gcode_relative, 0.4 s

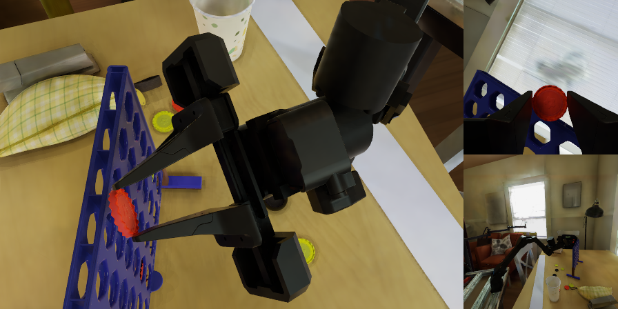R 622 111 262, 94 -16 30, -29 -85 45, 29. Camera 645 225 532, -30 -34 -89, -75 67 0

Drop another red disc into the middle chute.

G91 G1 X9.5 Y-7.6 Z5.3 A-2.4 B-5.6 C-2.4 S25.0
